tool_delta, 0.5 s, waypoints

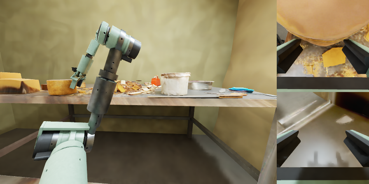R 793 749 151, 54 64 55, 69 3 -72, 75. L -379 60 564, -44 89 -9, -22 -1 98, 73. Base. Head 46 10. Camera 97, 0 15 99, 100 0 0

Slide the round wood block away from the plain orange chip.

R501500500500500500500 L521500511500499502503 B500500500 E499499
